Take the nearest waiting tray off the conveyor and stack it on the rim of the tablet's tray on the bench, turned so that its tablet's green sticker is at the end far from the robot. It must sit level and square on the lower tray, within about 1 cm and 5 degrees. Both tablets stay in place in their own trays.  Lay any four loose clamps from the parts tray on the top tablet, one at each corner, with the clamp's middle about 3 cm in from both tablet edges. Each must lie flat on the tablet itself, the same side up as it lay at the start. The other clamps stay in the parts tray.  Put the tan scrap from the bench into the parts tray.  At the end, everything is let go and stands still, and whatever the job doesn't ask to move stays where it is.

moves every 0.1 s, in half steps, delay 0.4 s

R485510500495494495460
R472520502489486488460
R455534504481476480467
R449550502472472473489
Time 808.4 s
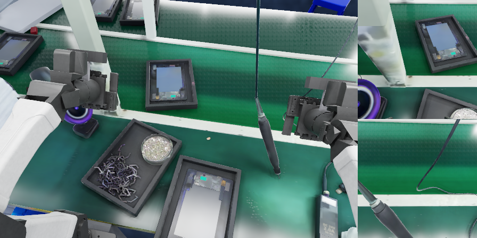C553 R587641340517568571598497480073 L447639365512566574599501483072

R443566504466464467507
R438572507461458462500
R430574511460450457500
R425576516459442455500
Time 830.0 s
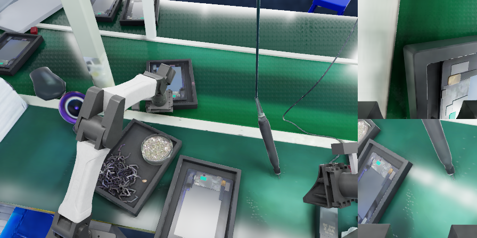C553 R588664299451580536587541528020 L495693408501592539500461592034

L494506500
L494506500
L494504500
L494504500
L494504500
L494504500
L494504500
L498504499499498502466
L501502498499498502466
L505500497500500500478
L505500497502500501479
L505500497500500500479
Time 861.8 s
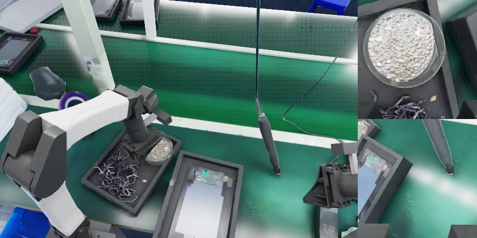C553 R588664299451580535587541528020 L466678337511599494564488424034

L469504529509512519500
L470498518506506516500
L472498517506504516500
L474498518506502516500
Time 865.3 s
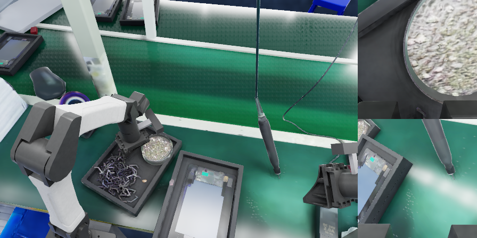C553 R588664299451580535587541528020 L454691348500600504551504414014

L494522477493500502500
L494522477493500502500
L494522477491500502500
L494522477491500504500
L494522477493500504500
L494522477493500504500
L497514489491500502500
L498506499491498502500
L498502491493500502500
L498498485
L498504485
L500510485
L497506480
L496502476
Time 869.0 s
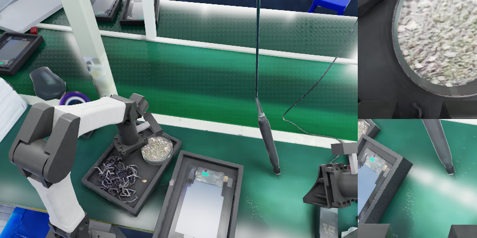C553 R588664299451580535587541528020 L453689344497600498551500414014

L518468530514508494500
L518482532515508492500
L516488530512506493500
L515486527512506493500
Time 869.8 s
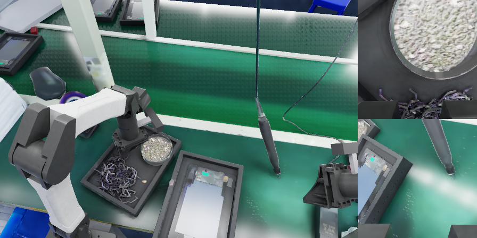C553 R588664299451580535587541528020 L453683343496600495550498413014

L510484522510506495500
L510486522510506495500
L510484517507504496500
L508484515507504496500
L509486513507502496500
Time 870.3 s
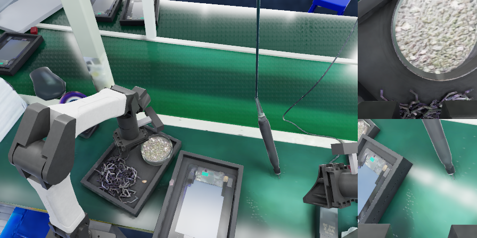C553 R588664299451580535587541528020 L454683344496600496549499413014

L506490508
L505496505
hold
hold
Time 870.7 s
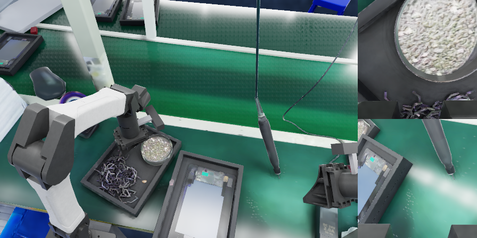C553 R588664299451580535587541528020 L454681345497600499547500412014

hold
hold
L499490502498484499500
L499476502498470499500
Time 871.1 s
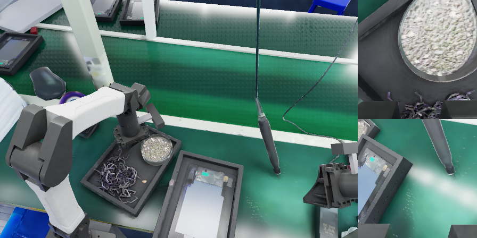C553 R588664299451580535587541528020 L455680346498600501547501412014

L499478504498446501500
L500488500496428501500
L497500497494416500500
L495508496491412502500
L496514493489416503500
L498514493489420503500
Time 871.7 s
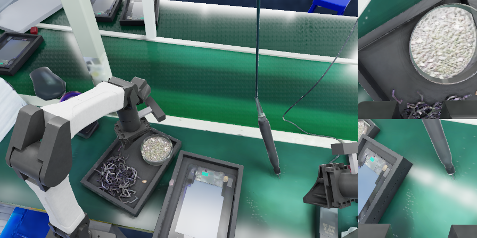C553 R588664299451580535587541528020 L457675348500600504564503423014

L497520495489428503500
L495526496489434503500
L495540496489448503500
L495552496491458504500
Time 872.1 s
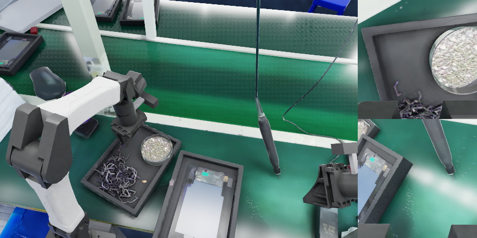C553 R588664299451580535587541528020 L458674349500600503586502448014

L492548491491472504500
L485542479486480506500
L482538476484486506500
L483536479484488506500
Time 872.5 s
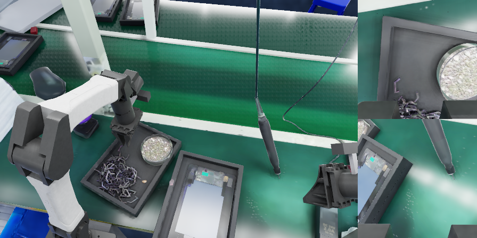C553 R588664299451580535587541528020 L459676351501600505596500471014

L481536478484490506500
L483534479484490506500
L487528482488492505500
L493514490493496502500
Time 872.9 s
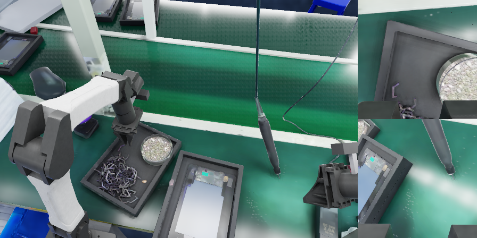C553 R588664299451580535587541528020 L459677351501600505597500475014

L497504495
hold
hold
hold
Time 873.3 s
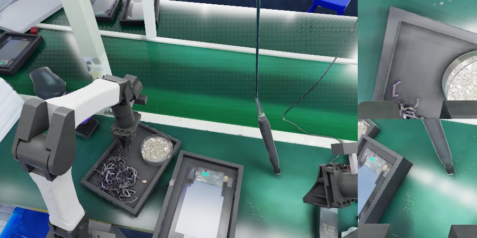C553 R588664299451580535587541528020 L458681349499600499598501479014

L503512497
L506522493
L505532495
L505536495
L505534497
L504530495
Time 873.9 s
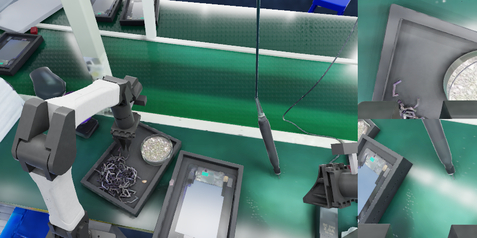C553 R588664299451580535587541528020 L458682348499600499598501479014

L505524497
L505520497
L503518497
L502518492
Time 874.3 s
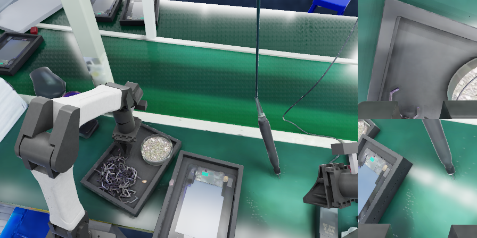C553 R588664299451580535587541528020 L457689348499600498598501480014

L502512492
L504506495
L504504495
L504504495
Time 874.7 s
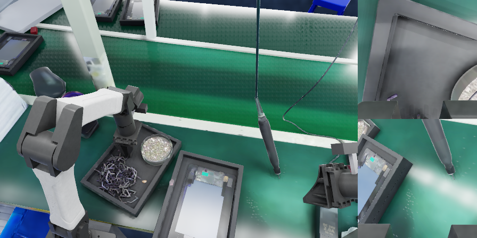C553 R588664299451580535587541528020 L457692348499600499598501480014

L504504495
L504504495
L503504497
L501504496
L501504496
L501504496
L501504496
L501504496
L501504496
L501504496
L501504496
L501504496
L498504499499502502486
L498502501499502502486
L496502501
L496502499
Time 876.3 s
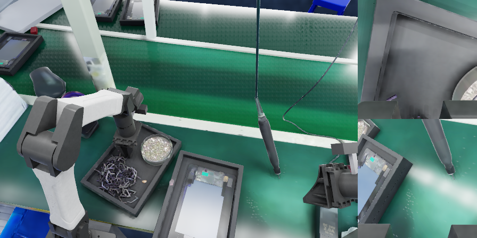C553 R588664299451580535587541528020 L457692348499600499598501480014

L505500505
L510500509
L515498515
L520496518
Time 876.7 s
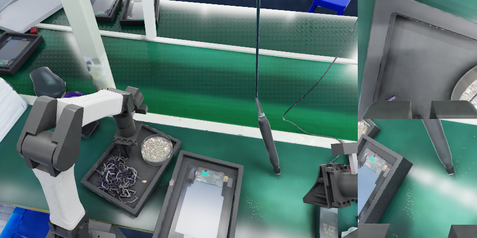C553 R588664299451580535587541528020 L458692348500600499598500480001

L520494518
L517492520
L517488520
L517482520505500497499
L517482520507500498499
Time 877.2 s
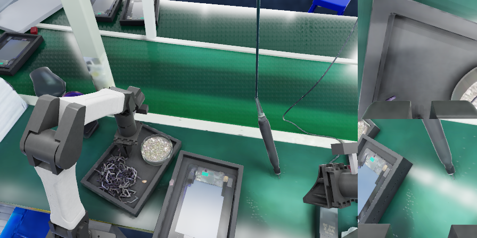C553 R588664299451580535587541528020 L458692348497600496598502479001

L517484520507502496499
L517484520507502496499
L515484519507502496499
L515484519507502496499
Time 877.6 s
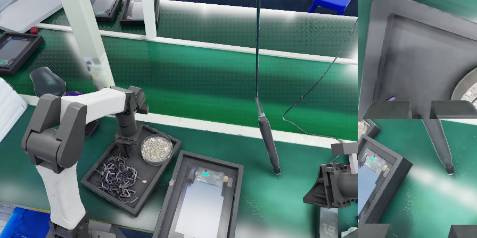C553 R588664299451580535587541528020 L458692348497600496598502479001

L515484519507502496499
L513484518507500498499
L509488513
L505494505
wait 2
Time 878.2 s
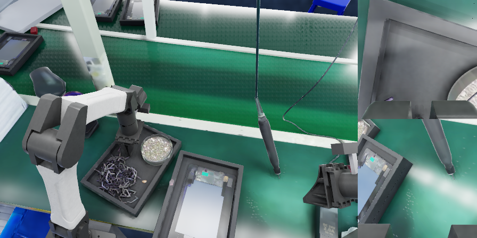C553 R588664299451580535587541528020 L460690350498600498598502479001

hold
L503466503
L507436504
L548420501503494497499
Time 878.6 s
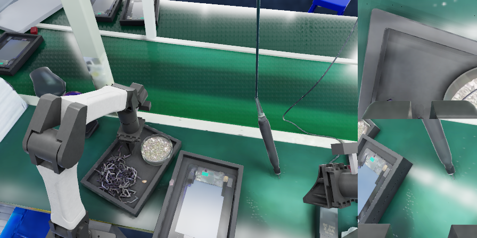C553 R588664299451580535587541528020 L460690350498600499598502479001

L584420491507488496499
L623442471508480494499
L641466457506472493499
L646480448502466492499
L646488446500460494499
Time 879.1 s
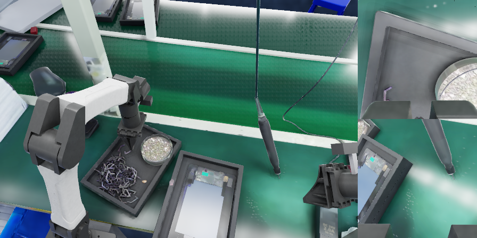C553 R588664299451580535587541528020 L466680349497600497598502480001

L644498448497458497499
L645502446496458499499
L646502448497458497499
L645500450497458497499
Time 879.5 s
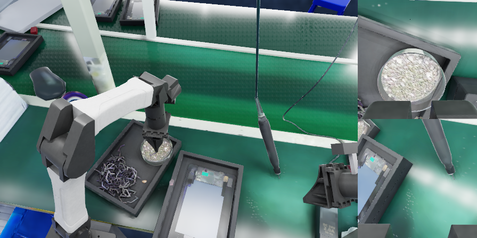C553 R588664299451580535587541528020 L491674342502600501599499488001

L638498454497458497499
L631500458499460498499
L612512465499464498499
L598524472499468498499
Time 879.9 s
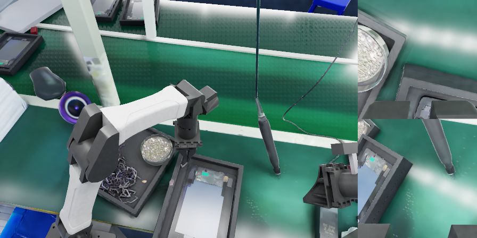C553 R588664299451580535587541528020 L516672332502600500600498503001

L563544485498476501499
L535556493497482503499
L514552502499488504499
L503544505499492502499
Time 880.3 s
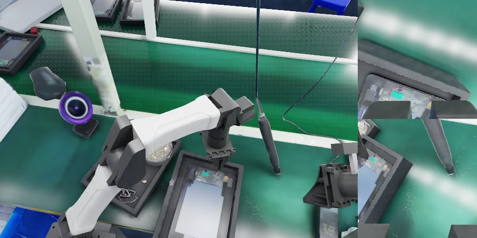C553 R588664299451580535587541528020 L537672324505600501598495517001

L492542500498496506499
L485540496496498507499
L488528499498498506499
L488522497498500506499
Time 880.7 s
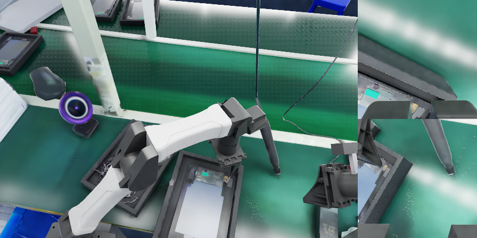C553 R588664299451580535587541528020 L542678324507600501597493524001

L488516499
L490516499
L490516499
L490516499
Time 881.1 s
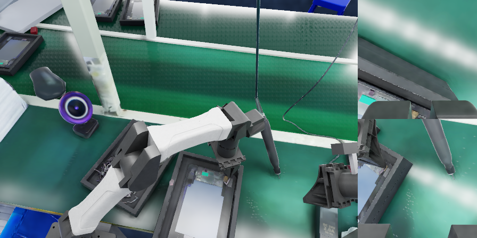C553 R588664299451580535587541528020 L542680324506600501597494525001

L490516499
L492510500
L496506501
hold
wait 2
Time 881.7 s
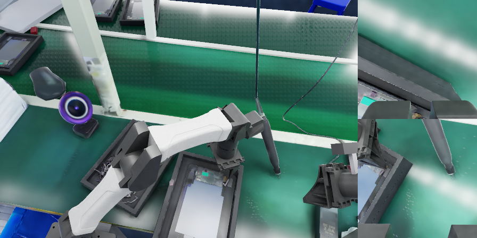C553 R588664299451580535587541528020 L541682323504600500597496525001

hold
L499498502500500500514
L499498502500500500512
L501496502500500500510
L498492501
L499486502
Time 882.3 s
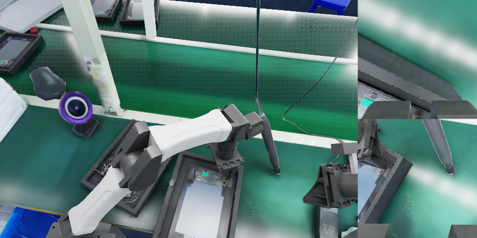C553 R588664299451580535587541528020 L541682323504600500597496525002

L509480507
L507452512
L499430516
L459440534505524495500
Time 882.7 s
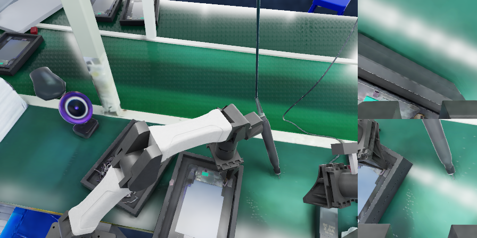C553 R588664299451580535587541528020 L540682322502600498597498525013

L419466552510546495500
L371486565509562498500
L350476572511572499500
L349470569513580498500
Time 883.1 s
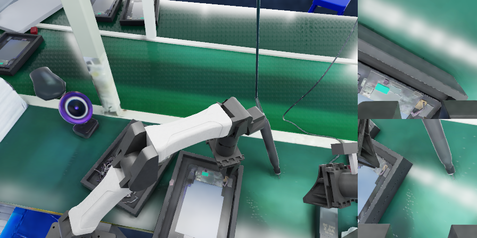C553 R588664299451580535587541528020 L539674322502600498597498523013

L353472564513586498500
L351480561511588499500
L350484565510590501500
L350486567508590500500
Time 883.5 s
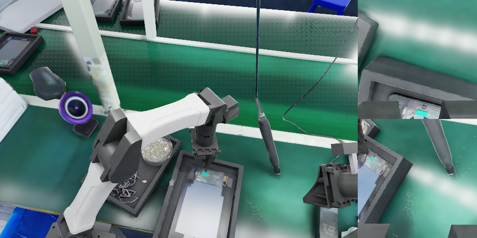C553 R588664299451580535587541528020 L516676333501600499600499495013

L351486570508592502500
L358486567506592502500
L362486567506590502500
L376488562504586499500
